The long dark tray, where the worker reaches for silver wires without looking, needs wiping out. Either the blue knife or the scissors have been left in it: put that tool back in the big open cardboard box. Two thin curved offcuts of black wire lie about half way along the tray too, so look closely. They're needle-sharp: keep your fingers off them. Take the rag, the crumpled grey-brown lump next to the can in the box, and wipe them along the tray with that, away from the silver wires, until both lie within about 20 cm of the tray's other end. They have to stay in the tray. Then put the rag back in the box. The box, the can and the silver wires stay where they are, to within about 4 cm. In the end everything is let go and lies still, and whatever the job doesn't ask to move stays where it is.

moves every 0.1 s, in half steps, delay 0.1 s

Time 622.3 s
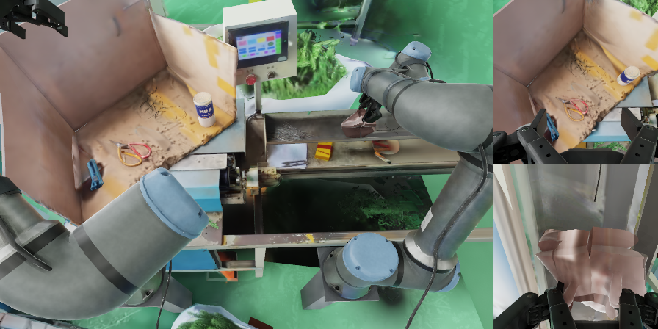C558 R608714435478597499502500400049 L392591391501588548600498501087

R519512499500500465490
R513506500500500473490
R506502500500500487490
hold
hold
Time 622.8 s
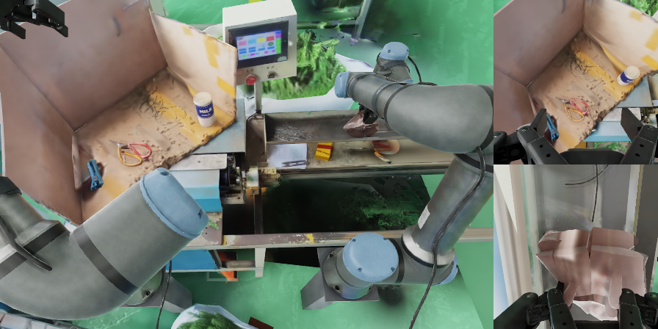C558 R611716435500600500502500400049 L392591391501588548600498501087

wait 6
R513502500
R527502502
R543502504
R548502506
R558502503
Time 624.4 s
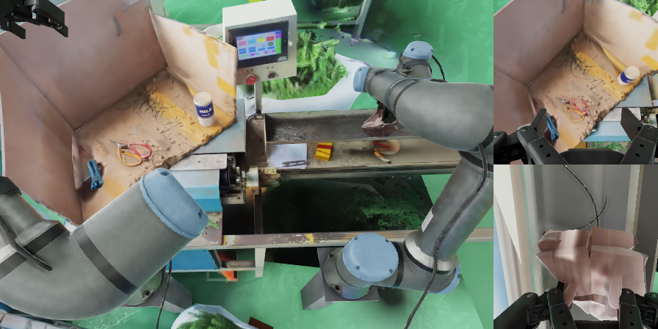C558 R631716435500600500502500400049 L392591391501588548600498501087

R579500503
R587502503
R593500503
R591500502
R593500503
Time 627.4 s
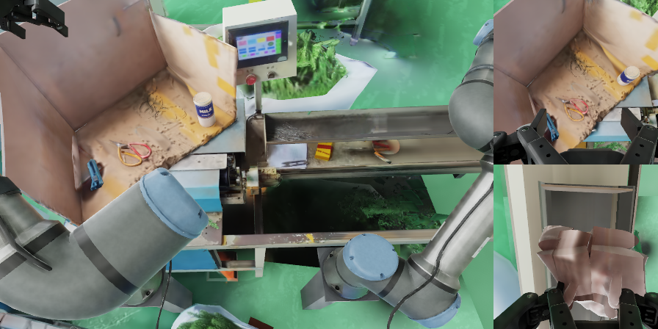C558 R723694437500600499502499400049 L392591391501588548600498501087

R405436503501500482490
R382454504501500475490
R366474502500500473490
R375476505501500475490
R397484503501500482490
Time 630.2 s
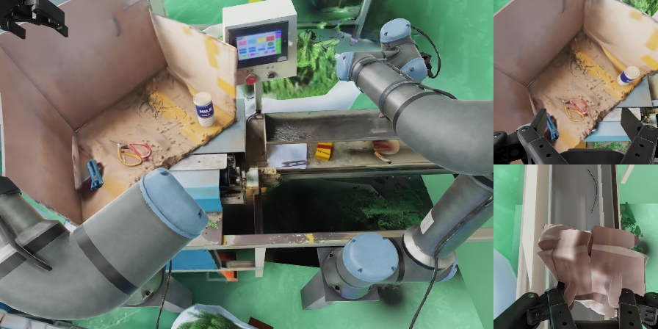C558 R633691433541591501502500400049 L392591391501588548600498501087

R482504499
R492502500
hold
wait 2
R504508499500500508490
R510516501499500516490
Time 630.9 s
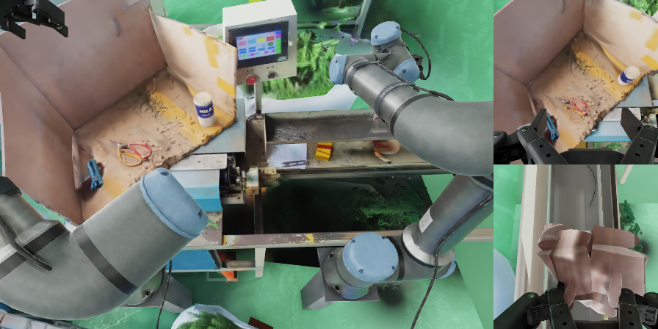C558 R629692432541591501502500400048 L392591391501588548600498501087

R521534500500500534490
R527544500499500544490
R534548500500500550490
R534544500498500549490
R535542500500500535490
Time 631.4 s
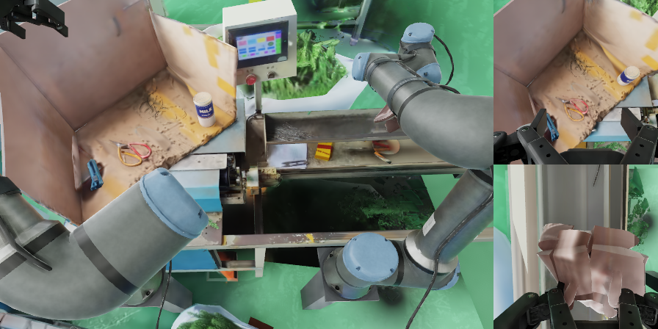C558 R634699432514599500502500400048 L392591391501588548600498501087

R538540499499500523490
R542538498500500508490
R547536497
R549536498
R550534500
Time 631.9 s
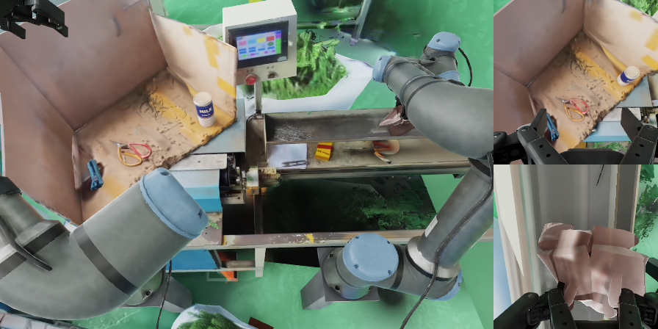C558 R643708432500600500501500400048 L392591391501588548600498501087

R551534498
R551534498
R554530500
R560524501
R569514500
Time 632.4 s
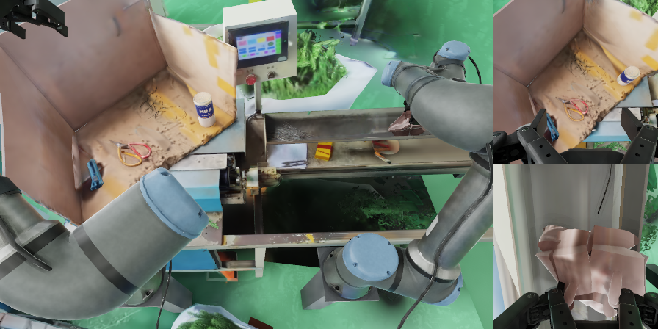C558 R655714431500600500501500400048 L392591391501588548600498501087

R573508499
R575502500
R575502501
R577502500
R577504500
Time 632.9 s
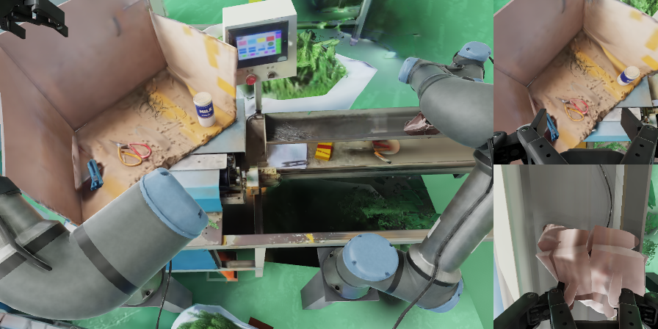C558 R671715432500600500502500400048 L392591391501588548600498501087

R577502500
R575502501
R575502500
R575504500
R577504500
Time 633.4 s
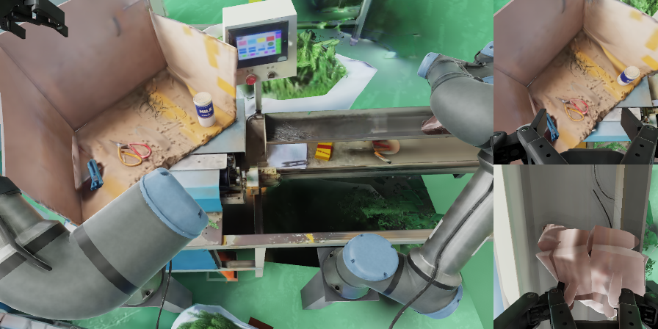C558 R688715432500600500501500400048 L392591391501588548600498501087

R577502500
R575502500
R573502499
R558504501
R544504501
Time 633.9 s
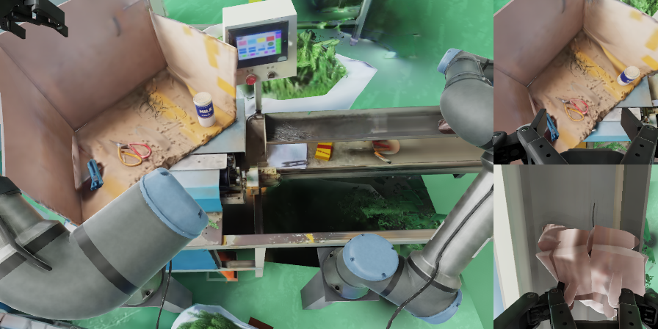C558 R705714432500600500501500400048 L392591391501588548600498501087

R519504499
R509504498
R501504498
R501504498
R501504498
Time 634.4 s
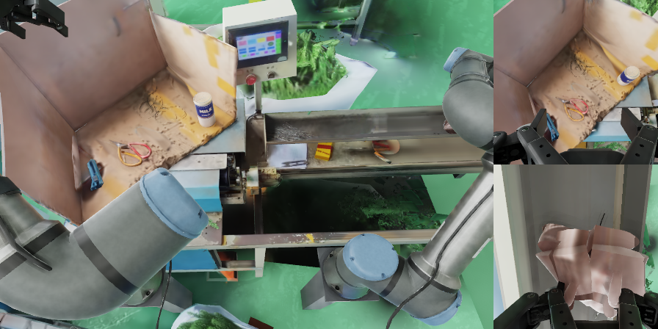C558 R709714433500600500501500400048 L392591391501588548600498501087

R500504500
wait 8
R508504500
R516506501
R535506500
R546504499
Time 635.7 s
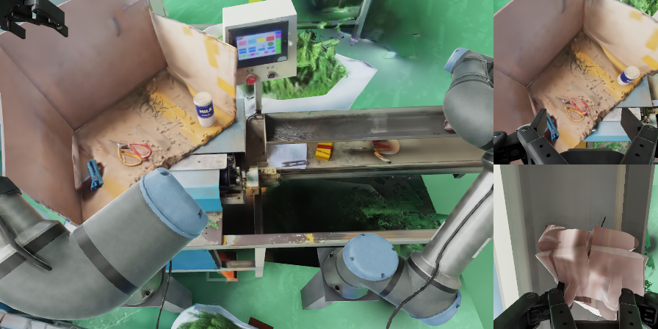C558 R711715433500600500502500400048 L392591391501588548600498501087

R555502498
R552502499
R552502499
R554502500
R555502498
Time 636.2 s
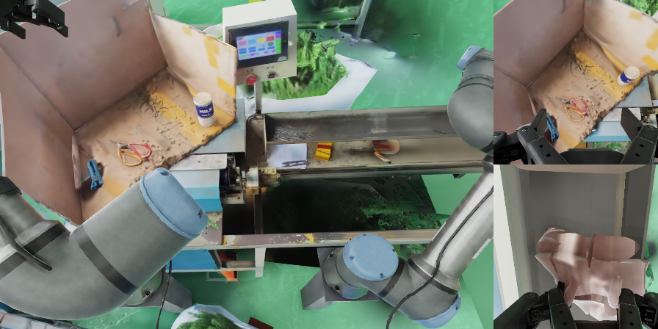C558 R722715433500600500502500400048 L392591391501588548600498501087

R554502500
R546502499
R538502499
R521484500
R508468500
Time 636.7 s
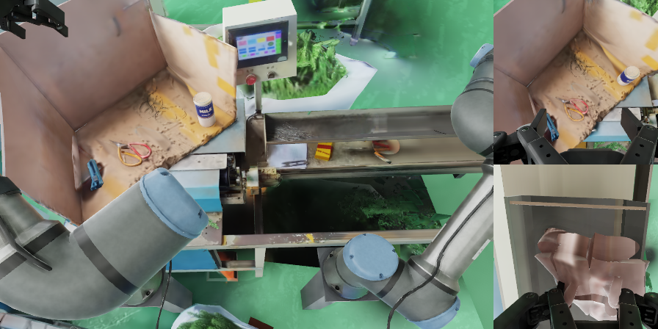C558 R733715433500600500502500400048 L392591391501588548600498501087

R501432504
R500408508
R495384511
R488386511
R455400510502498492490
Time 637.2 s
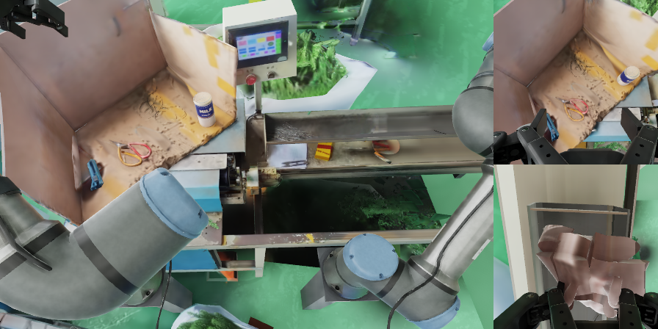C558 R733699434500600499501499400048 L392591391501588548600498501087

R426412509502498486490
R382440504502500478490
R365460504501502475490
R349478501501500475490
R353474504501500475490
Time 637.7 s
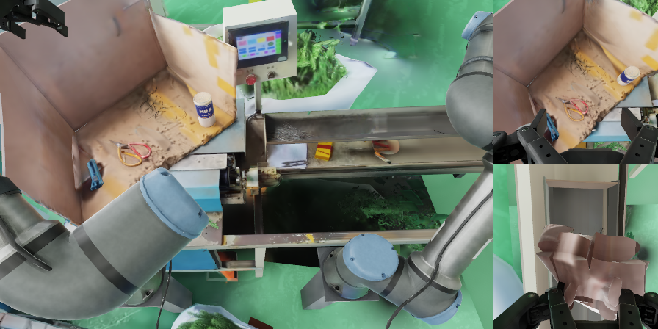C558 R711685435512599500502500400048 L392591391501588548600498501087

R357478503501500475490
R362478502501500475490
R385480501500500479490
R403482502501500482490
R435486501502500488490
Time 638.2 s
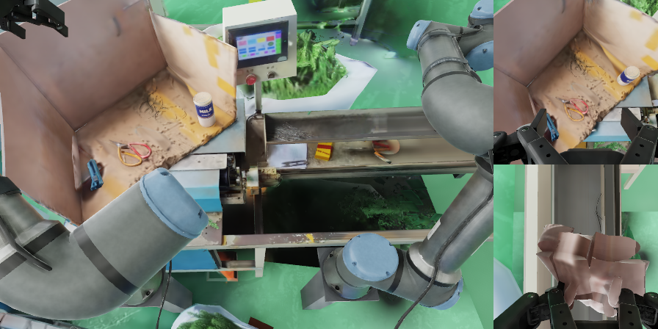C558 R681682436529596500502499400048 L392591391501588548600498501087

R454490501502500492490
R481492501
R491494502
R500496500
R500496500
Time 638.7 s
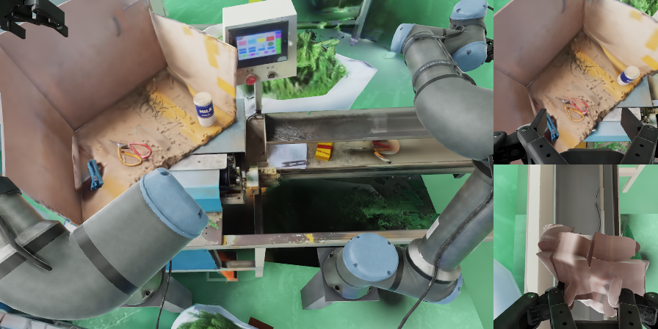C558 R674681436534594500502500400048 L392591391501588548600498501087

hold
hold
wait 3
R488506498
R474512496499500498490
R448526491500500494490
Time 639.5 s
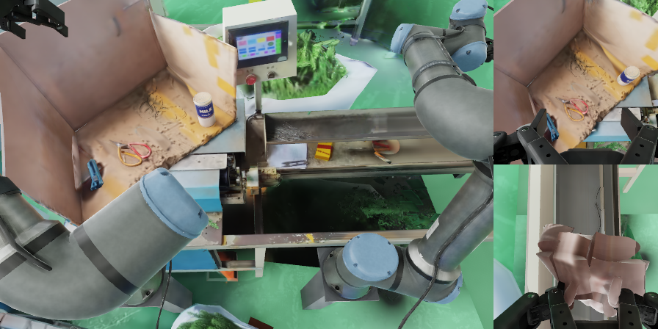C558 R673681436534594500502500400048 L392591391501588548600498501087

R431536488500500492490
R415544485500500492490
R412544486500500492490
R422540489500500492490
R434534491500500494490
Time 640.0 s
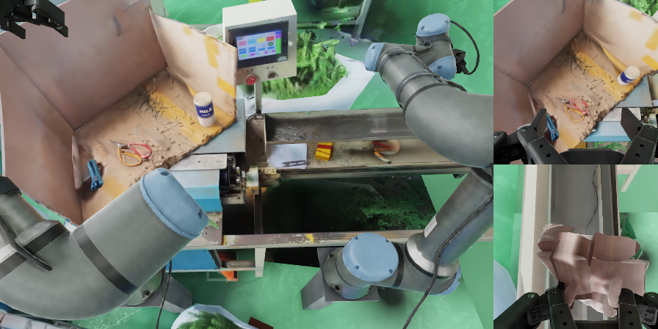C558 R656689433540592500502500400048 L392591391501588548600498501087

R456524493
R468518495501498498490
R486508498
R492502500
R500500500
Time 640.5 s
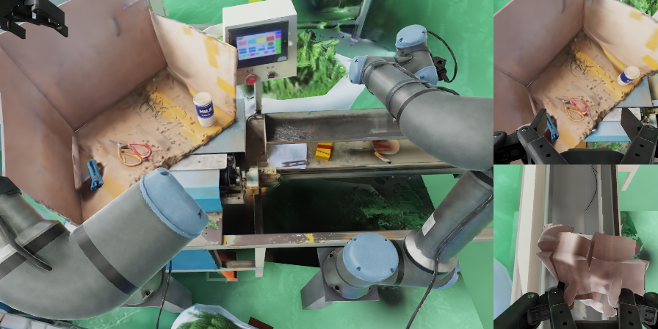C558 R648694432542591501502500400048 L392591391501588548600498501087

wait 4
R504508499498498508490
R511516499497496518490
R518530501496490534490
R523538501498486543490
R527542502496484549490
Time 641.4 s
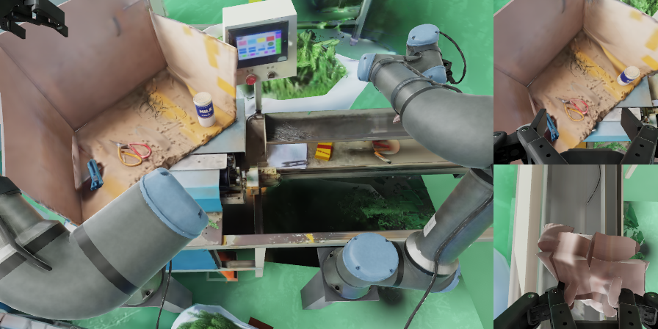C558 R650697431529596501506499400048 L392591391501588548600498501087

R527540502496486547490
R529538502497490537490
R531536501499492525490
R537534501499496510490
R542532500
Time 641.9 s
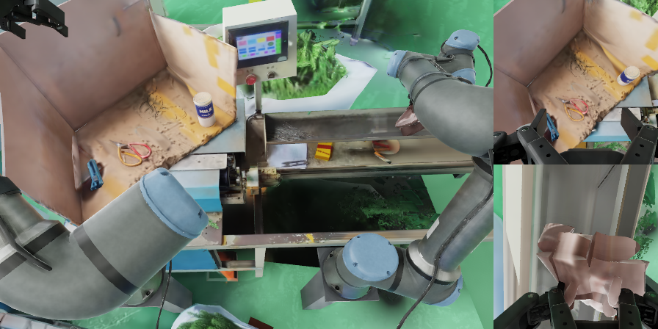C558 R656706431501600500516500401048 L392591391501588548600498501087

R544532501
R546532499
R548532502
R548532500
R549524502
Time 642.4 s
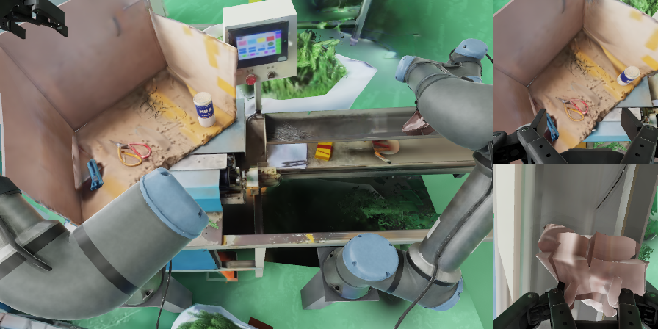C558 R666713431500600500516500401048 L392591391501588548600498501087

R552518501
R556510502
R556504500
R556502500
R556502500
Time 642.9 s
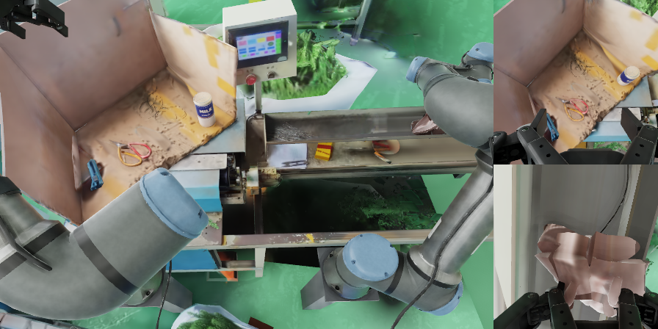C558 R678716432500600500516500401048 L392591391501588548600498501087

R556502500
R556502500
R556502500
R556502502
R554502500
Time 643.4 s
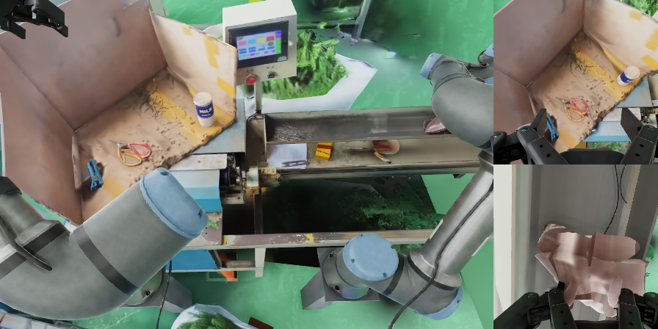C558 R690715432500600500516500401048 L392591391501588548600498501087

R554502500
R554502500
R556502502
R548502500
R540502499
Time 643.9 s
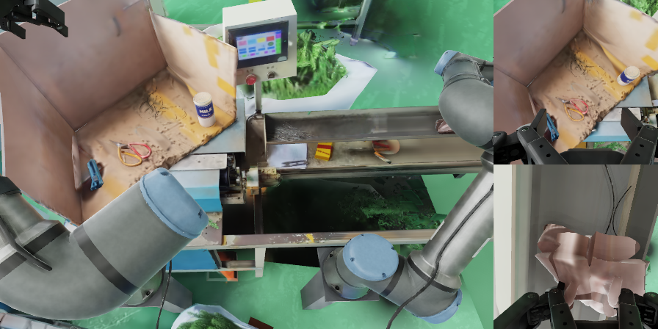C558 R703715432500600500516500401048 L392591391501588548600498501087

R521502500
R510502501
hold
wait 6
R500486500500502500490
R499470502500504500490
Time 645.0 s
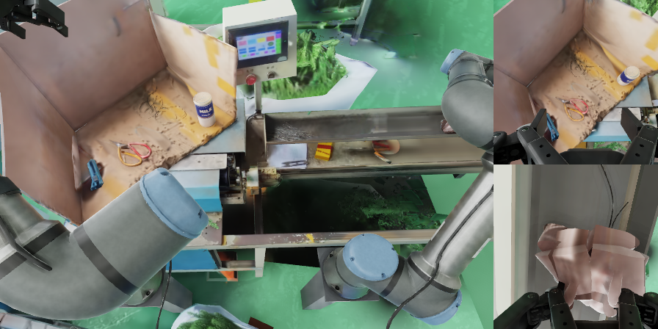C558 R707715432500600500516500401048 L392591391501588548600498501087

R501438504500508500490
R503412509500510500490
R503396511500512500490
R501394511502514501490
R483398509503514497490
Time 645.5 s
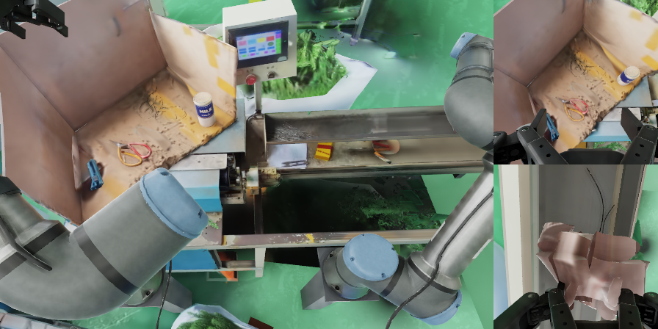C558 R707701433499600499509499400048 L392591391501588548600498501087

R466402511502514494490
R426424509500508479490
R398442507501504467490
R377462505502500459490
R382472504503500463490
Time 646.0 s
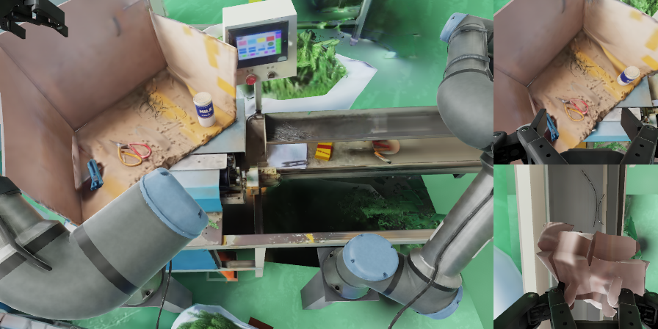C558 R693684435513599500502499400048 L392591391501588548600498501087

R400482506500500471490
R415484504501500475490
R445486502501500484490
R460490501502500488490
R483492501
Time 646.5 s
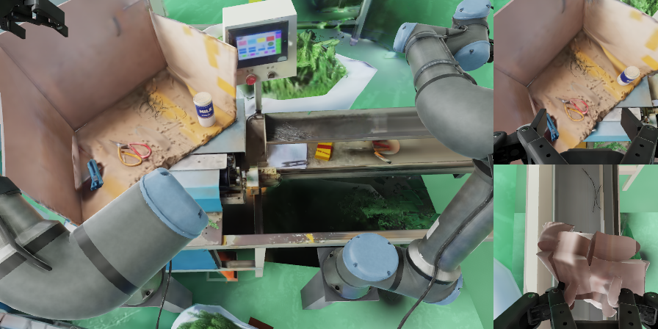C558 R674681436532595500502499400048 L392591391501588548600498501087

R489496501
R498494501
R500496500
R500496500
R500494500
R500496500
hold
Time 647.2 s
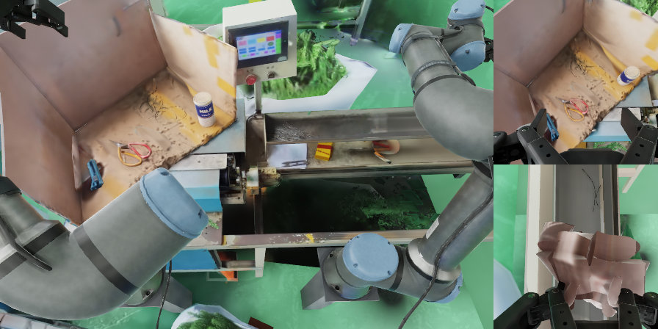C558 R672680436534594500502500400047 L392591391501588548600498501087

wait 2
R482500497502502501490
R464500494501504502490
R425498486503508505490
R399498480504510507490
R364496472505514510490
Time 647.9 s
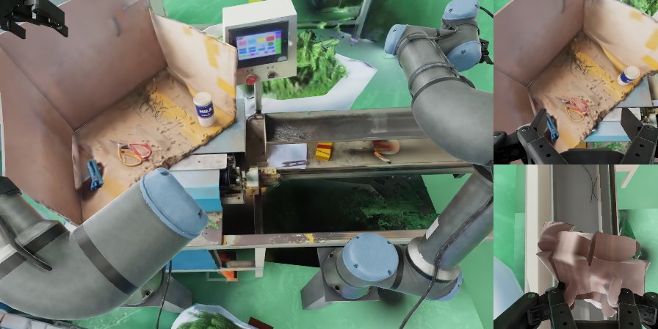C558 R664680434533595500498501400047 L392591391501588548600498501087

R350496470507516511490
R338496468507518511490
R340498469507518511490
R341496467505518512490
R341496467505518512490
